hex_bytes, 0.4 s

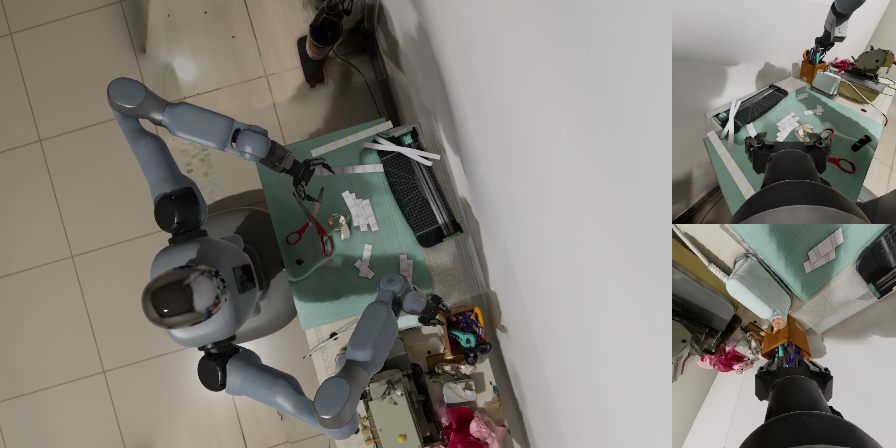R 300 1807 -237, 59 73 -34, 50 0 87, 26. L -57 1851 155, 67 64 -37, -46 -2 -89, 95. Camera 1987, -2 100 2, 100 2 0

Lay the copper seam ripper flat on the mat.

85285692F8EE8448DDBBD7C36425E264387598605B
